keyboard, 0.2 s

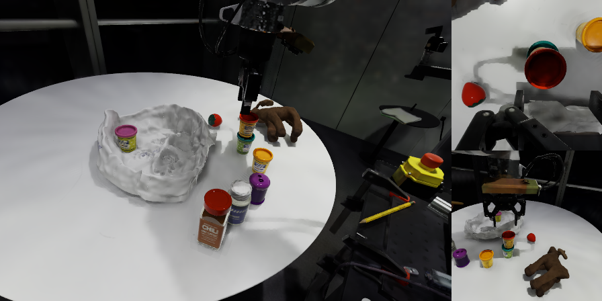R 76 223 504, 0 100 0, 4 0 -100, 70. Camera 366, 8 58 81, 99 -14 0

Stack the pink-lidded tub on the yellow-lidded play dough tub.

> a28 r3 s3
